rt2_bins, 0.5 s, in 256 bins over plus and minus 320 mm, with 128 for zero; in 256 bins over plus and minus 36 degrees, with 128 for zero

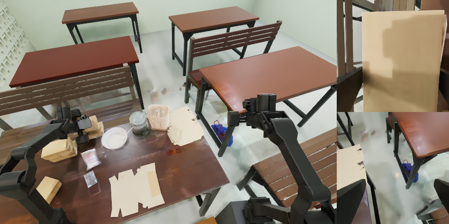R 354 -407 275, 76 -1 -65, -2 -100 -1, 86. L 492 410 113, 67 -4 -74, -73 -24 -64, 82. Camera -111 -55 854, 67 -2 -75, -6 -100 -3

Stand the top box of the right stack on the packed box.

0 128 128 128 128 128 128 0 126 128 139 130 125 129 19
